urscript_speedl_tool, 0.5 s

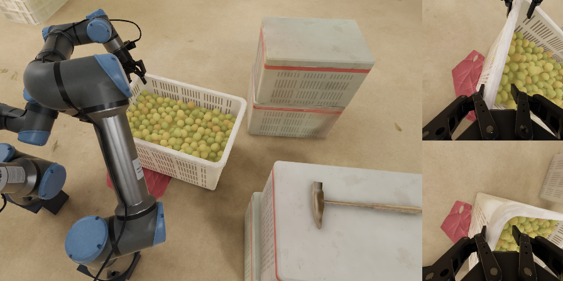R -325 794 868, 38 88 -26, 92 -40 0, 57. L -402 790 657, 37 86 36, 92 -40 0, 57. Camera 1073, 0 82 57, 100 0 0

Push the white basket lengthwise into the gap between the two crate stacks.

speedl(in_tool([-0.002, 0.005, -0.003, 0.00, 0.00, 0.00]), a=5) # right
rq_move(91) # right
speedl(in_tool([0.001, 0.005, -0.005, 0.00, 0.00, 0.00]), a=5) # left
rq_move(91) # left
